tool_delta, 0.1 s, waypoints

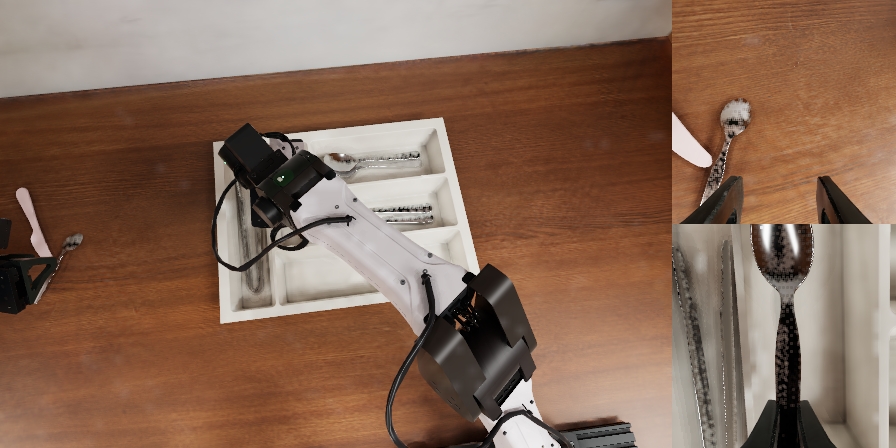R -78 668 258, -13 95 30, 99 11 8, 9. L -451 649 157, 23 77 60, 97 -17 -15, 36. Camera 756, 1 95 32, 100 -1 0

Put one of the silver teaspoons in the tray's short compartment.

R505512509489504492491 L478450497508484545499
